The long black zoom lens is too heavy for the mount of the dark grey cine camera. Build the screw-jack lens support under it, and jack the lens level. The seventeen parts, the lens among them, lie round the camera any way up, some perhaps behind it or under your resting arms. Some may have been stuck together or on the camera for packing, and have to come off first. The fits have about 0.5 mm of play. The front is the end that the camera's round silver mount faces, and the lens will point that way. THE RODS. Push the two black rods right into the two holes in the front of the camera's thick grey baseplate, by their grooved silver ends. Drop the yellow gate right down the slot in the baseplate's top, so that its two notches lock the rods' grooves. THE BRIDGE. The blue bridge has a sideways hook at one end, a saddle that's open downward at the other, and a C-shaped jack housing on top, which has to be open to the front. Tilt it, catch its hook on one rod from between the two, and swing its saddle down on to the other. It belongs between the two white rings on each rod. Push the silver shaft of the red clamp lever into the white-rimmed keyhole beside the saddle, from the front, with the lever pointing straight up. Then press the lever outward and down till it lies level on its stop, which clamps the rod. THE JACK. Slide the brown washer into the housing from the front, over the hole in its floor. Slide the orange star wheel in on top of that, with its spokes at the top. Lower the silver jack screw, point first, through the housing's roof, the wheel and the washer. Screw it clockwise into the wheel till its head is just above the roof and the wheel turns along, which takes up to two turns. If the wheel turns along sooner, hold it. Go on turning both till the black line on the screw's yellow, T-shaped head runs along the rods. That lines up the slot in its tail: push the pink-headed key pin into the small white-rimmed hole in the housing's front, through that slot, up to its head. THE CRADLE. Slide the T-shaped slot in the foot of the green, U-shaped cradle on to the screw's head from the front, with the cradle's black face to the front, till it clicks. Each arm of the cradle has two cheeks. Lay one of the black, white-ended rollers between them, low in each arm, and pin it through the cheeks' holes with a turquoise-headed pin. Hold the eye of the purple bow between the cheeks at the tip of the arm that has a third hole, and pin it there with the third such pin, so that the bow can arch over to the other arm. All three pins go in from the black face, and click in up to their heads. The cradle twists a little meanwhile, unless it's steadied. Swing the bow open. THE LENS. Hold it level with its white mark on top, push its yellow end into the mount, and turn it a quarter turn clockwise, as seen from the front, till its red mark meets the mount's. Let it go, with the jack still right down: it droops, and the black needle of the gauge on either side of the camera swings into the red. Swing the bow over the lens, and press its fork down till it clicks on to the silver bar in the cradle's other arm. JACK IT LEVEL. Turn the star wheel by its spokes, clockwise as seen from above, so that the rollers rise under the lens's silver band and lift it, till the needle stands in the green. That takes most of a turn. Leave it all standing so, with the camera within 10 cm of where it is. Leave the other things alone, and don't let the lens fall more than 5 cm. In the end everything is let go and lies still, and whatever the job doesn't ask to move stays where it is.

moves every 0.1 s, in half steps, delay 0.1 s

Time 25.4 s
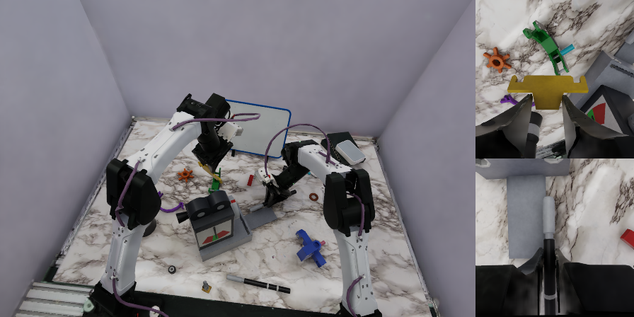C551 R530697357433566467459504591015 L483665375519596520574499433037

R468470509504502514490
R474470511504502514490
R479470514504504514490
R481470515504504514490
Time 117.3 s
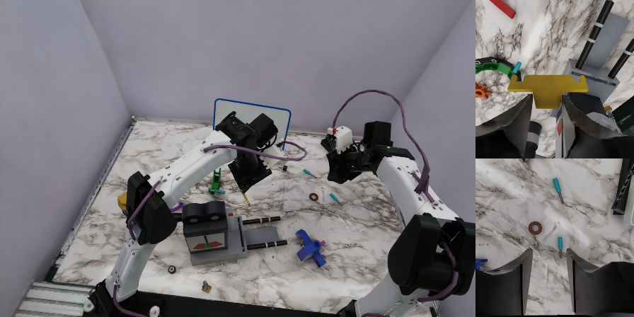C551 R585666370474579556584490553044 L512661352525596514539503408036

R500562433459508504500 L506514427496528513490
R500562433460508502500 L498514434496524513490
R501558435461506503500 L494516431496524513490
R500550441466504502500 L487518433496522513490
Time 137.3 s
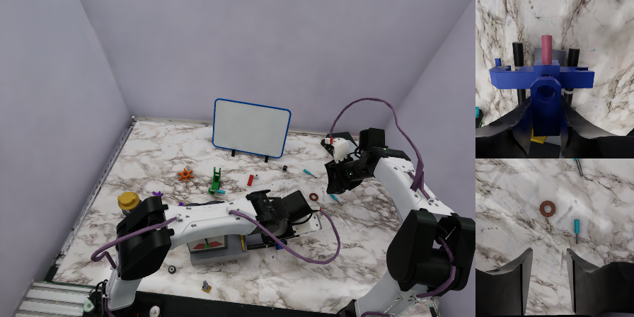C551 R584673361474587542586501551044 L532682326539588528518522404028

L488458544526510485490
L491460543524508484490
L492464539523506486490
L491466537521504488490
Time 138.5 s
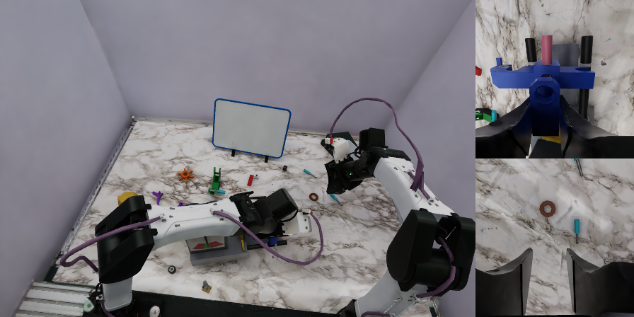C551 R584673361474587542586501551044 L529681329545584531509530405028

L488476532514496496490
L489478530514494496490
L496480520512496495490
L511476504507500490490
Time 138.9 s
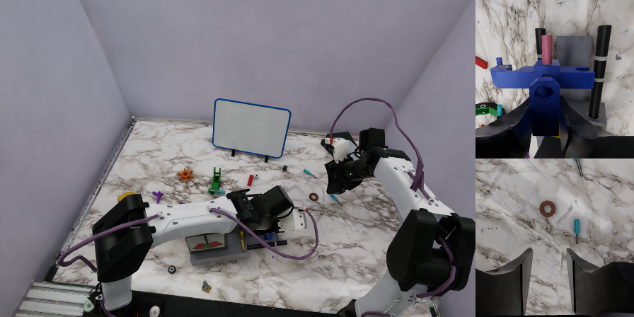C551 R584673361474587542586501551044 L524681334541584536511535407028

L523474495504502489490
L521480494501502490490
L515492492500502494490
L513500492
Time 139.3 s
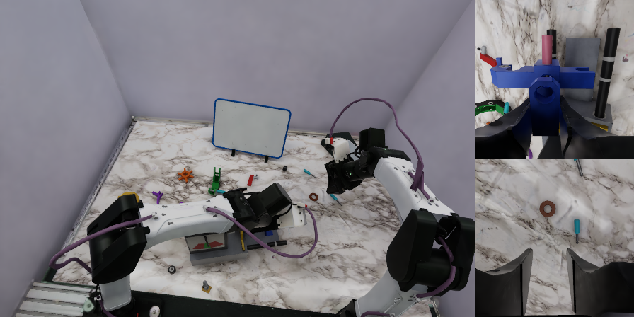C551 R584673361474587542586501551044 L525678335545581538512537408028

L509500492
L506502495
hold
hold
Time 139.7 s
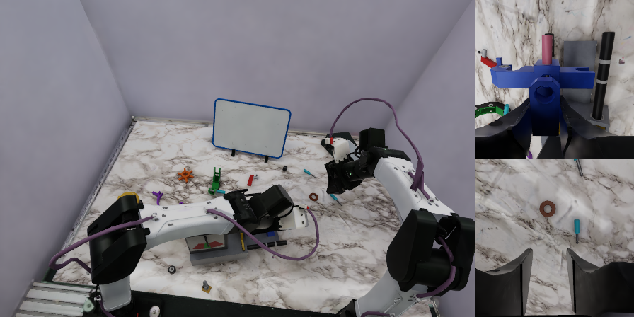C551 R585673361474587542586501551044 L526678334546581538512537408028

hold
L503510499
L501518498501498498490
L501522498
L499524497
L494528494501498503490
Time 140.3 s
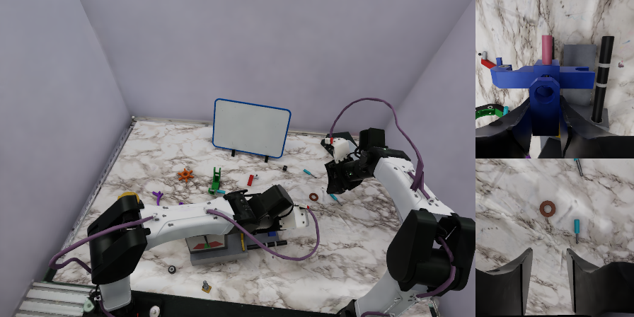C551 R585673361474587542586501551044 L527678334547579538513537408028

L494530494
L493534496503496503490
L490532497503496503490
L492526500503494503490
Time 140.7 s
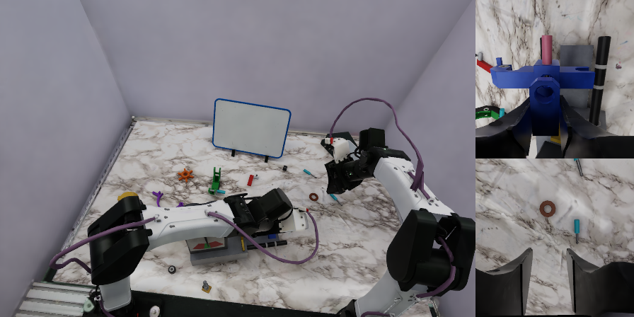C551 R585673361474587542586501551044 L527681333548579538513537408028

L491522501503496503490
L492518504503496505490
L491518501503496505490
L489518503502496507490
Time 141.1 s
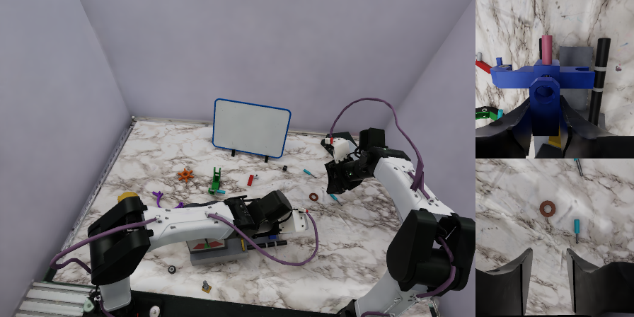C551 R585673361474587542586501551044 L528681333548578539514537408028

L489518501502496507490
L489518501502498507490
L492518500
L494516500
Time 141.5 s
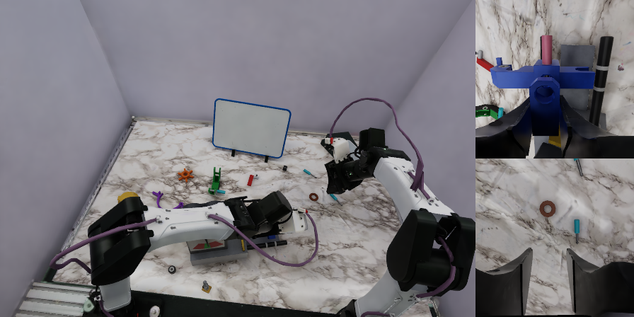C551 R585673361474587542586501551044 L527682333547579541515539409028

L497510501
L500508500
L500508500
L500504500
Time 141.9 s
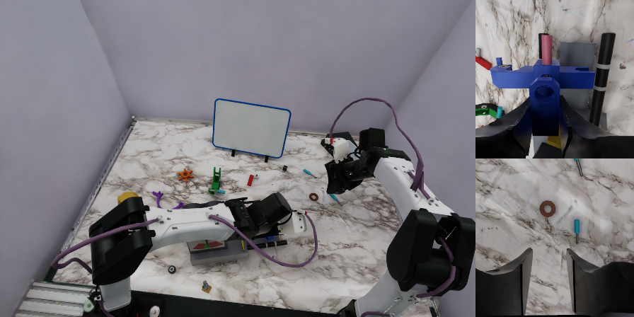C551 R585673361474587542586501551044 L526683333546579541514539409028

hold
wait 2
L502502494
L503504490
L504506489
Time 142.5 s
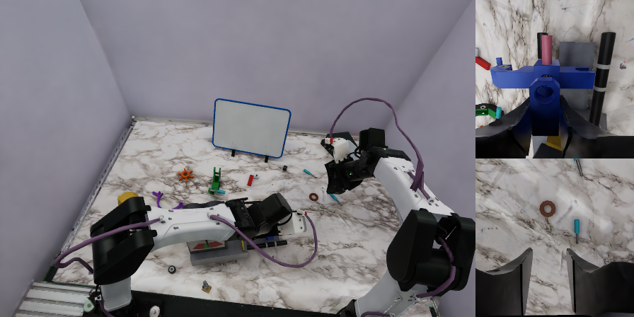C551 R585673361474587542586501551044 L527683333545579541514539409028

L503508484
L501508484
L500508487
L500506485
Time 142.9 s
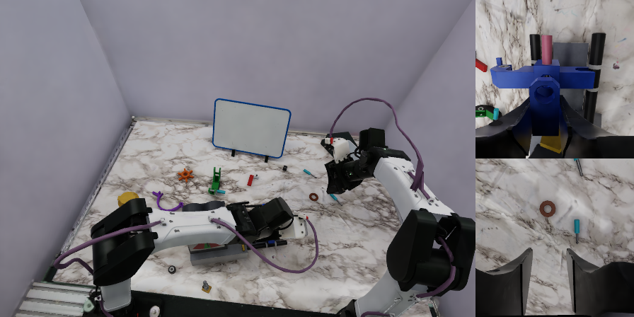C551 R585673361474587542586501551044 L527685330546579540512539409028

L502506486
L502504488
L502506486
L500506485
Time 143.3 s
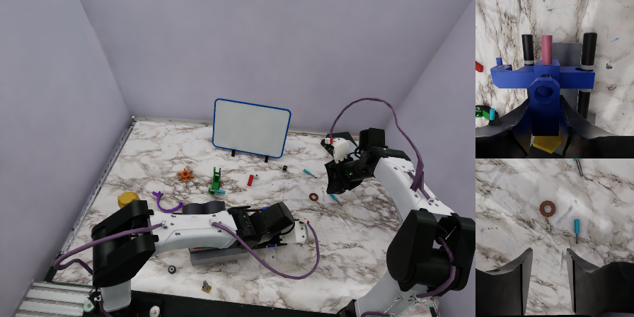C551 R585673361474587542586501551044 L528685328546579540512539409028

L500506487
L499504491
L499502496
L499500496
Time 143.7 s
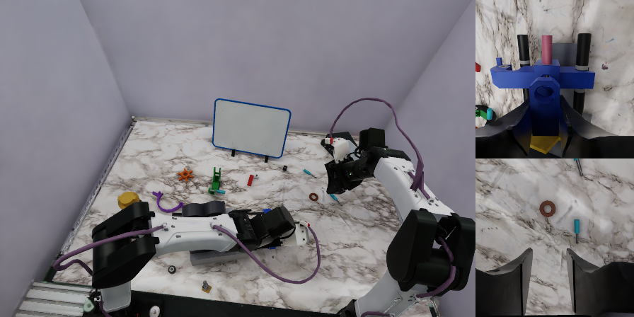C551 R585673361474587542586501551044 L528686327546579541513539409028

L499500496
L499502497
L499500497
L499500497
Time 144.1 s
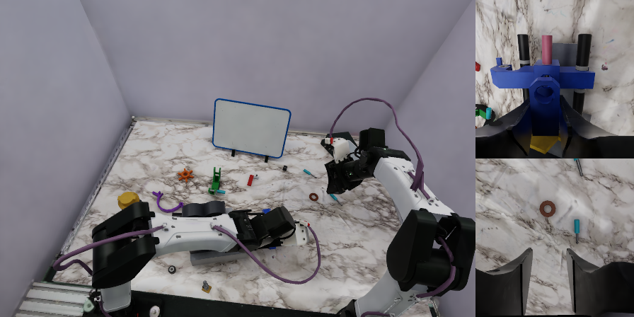C551 R585673361474587542586501551044 L528686327546579541514539409028

L499500497
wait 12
L500504500486502498490
L499508502472502495490
L498512506462500494490
L501514503452502493490
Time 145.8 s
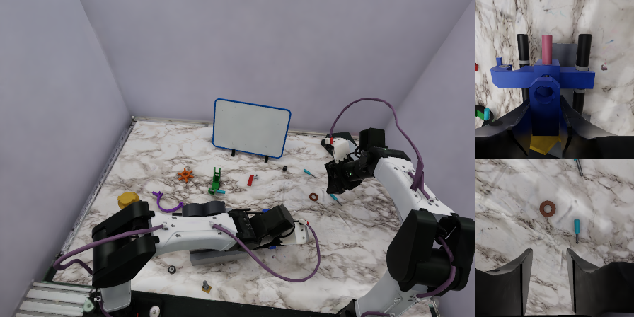C551 R585673361474587542586501551044 L528687328547580536515533407028

L503516503451502495490
L507516504454504494490
L507518504458504495490
L507518504460502494490
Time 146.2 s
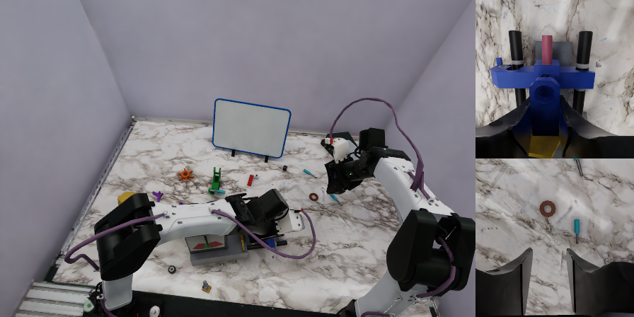C551 R585673361474587542586501551044 L527689329549585519516513402028

L506516502470502497490
L506512500478502497490
L504510499487502500490
L504508499489502501490
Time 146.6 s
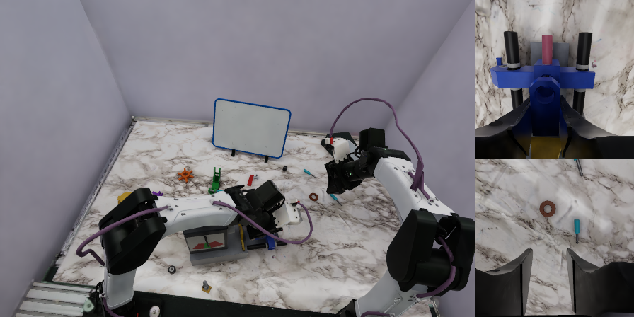C551 R585673361474587542586501551044 L527690329551585511516504401028

L504508499491502501490
L504508499491502501490
L504508499491502501490
L503506499
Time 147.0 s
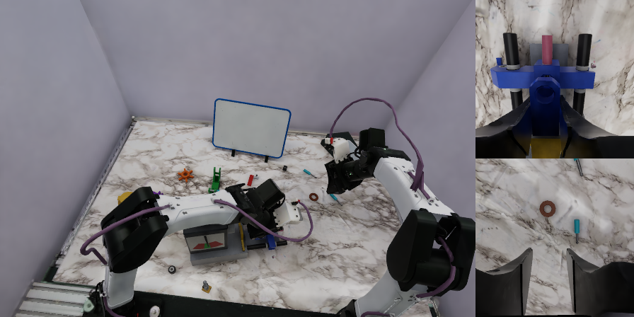C551 R585673361474587542586501551044 L528690329551586509515501401028

L501506498
L499504497
L499504497
L497504497
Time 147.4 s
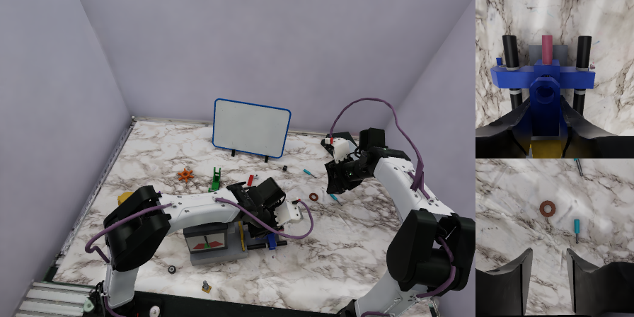C551 R585673361474587542586501551044 L528690329551586507515500401028

L498504499
L498504499
L498504499
L499504497
L498504499
L498504499
L498504499
L499504497
L499504497
L498504499
hold
L498504499
L499504497
hold
L498502499500500500516
L498502499500500500516
L498502499500500500514
L497494503
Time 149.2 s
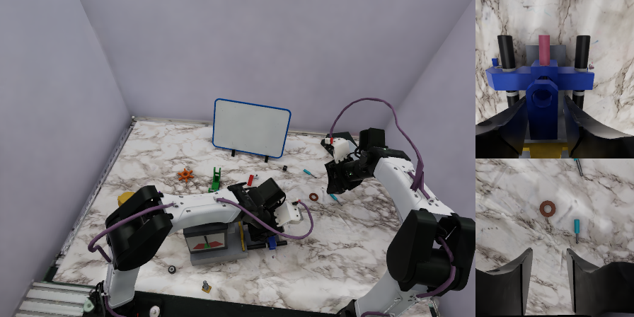C551 R585673361474587542586501551044 L528692328550586505514498401043

L496490505
L496490505
L499490504
L491466503
L485442502
L477414501
L472392502
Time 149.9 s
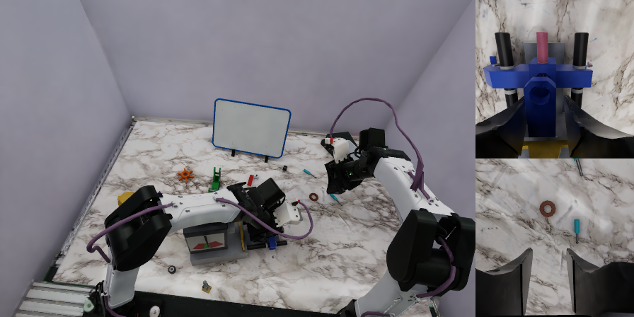C551 R585673361474587542586501551044 L526689328550586505514498401043

L475394505
L477392507
L471396506502496501500
L468408502
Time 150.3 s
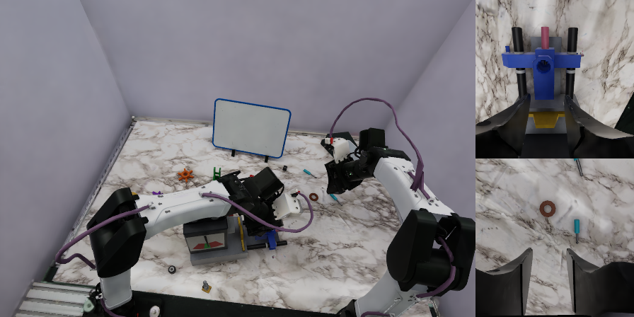C551 R585673361474587542586501551044 L524675328552585507515499401043

L468402502497486497500
L466398502495476490500
L472416502493476489500
L474408502490468484491
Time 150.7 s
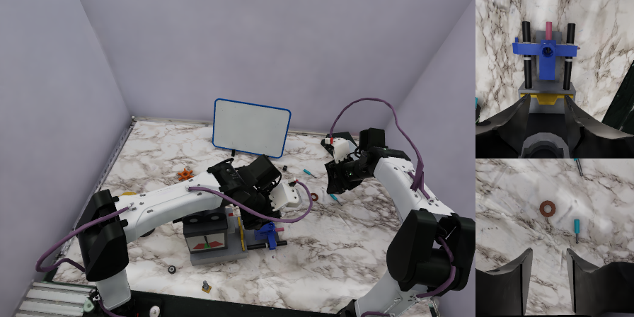C551 R585673361474587542586501551044 L520663328553584509521497402043

L477402501487462481491
L483420501488468484493
L480412498488464479495
L478408497484460476495
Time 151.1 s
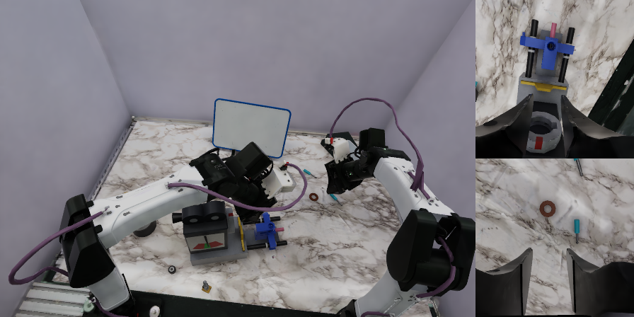C551 R585673361474587542586501551044 L518653328557581513534491406034

L476406497482454471492
L475402499479452468495
L479410500479452466500
L482422503477452466500
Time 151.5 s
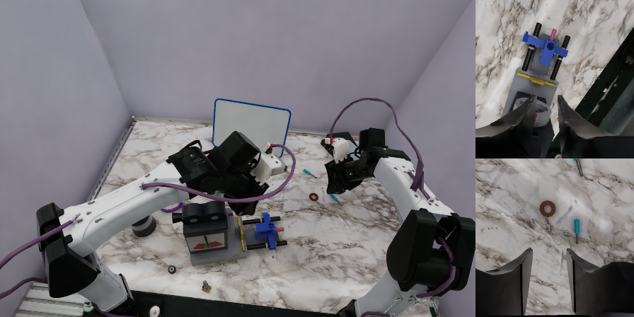C551 R585673361474587542586501551044 L514642328563575520551479416026

L489440507475454465500
L495454511475454465500
L499468516476456463500
L502472520477456461500
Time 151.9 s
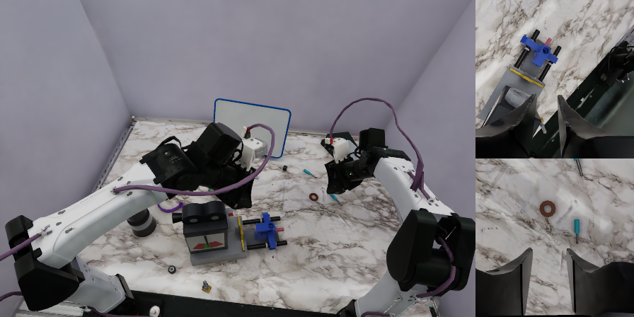C551 R585673361474587542586501551044 L511636328568568526563463432026

L503470524477456459500
L505464525478458455500
R472506508502510501500 L507460525480462456500
R443514514504518499500 L507462523483466459500
